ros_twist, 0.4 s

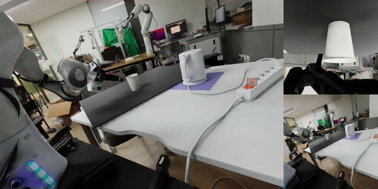R 585 266 123, 80 -16 -57, 20 98 0, 88. Camera 1 -415 307, 70 63 -34, 56 -78 -29

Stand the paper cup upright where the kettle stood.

twist: {linear: {x: 0.011, y: -0.001, z: -0.026}, angular: {x: 0.00, y: -0.01, z: 0.00}}
gripper: {position: 0.089}
